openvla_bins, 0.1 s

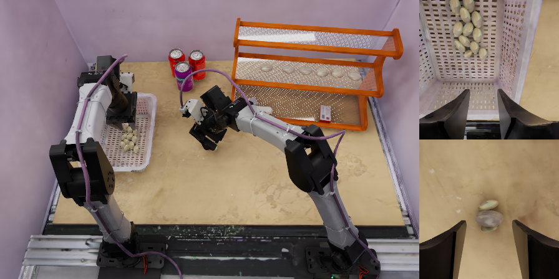R -3 -1 1054, -46 25 85, 42 -78 46, 59. L -262 -45 977, 4 25 97, 100 -2 -3, 36. Camera 963, -4 -51 -86

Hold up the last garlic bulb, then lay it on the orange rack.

128 130 131 128 128 127 174 128 128 128 128 128 128 105
